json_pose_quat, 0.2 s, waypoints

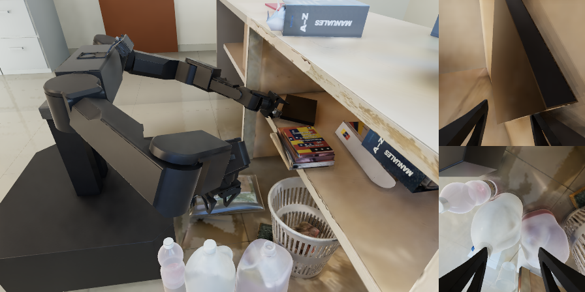R 328 -287 -33, -12 -7 -99, 88 46 -14, 60. L 691 185 30, 92 14 -37, -36 -6 -93, 48. Camera 252 -850 573, 12 82 -56, 99 -14 0
{"right": {"position": [0.328, -0.287, -0.033], "rotation": [0.035, -0.514, -0.855, 0.061], "gripper": 0.060}, "left": {"position": [0.691, 0.185, 0.030], "rotation": [0.427, -0.628, 0.538, -0.367], "gripper": 0.048}}

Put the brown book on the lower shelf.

{"right": {"gripper": 0.061}, "left": {"position": [0.683, 0.177, 0.038], "rotation": [0.400, -0.639, 0.555, -0.352], "gripper": 0.055}}
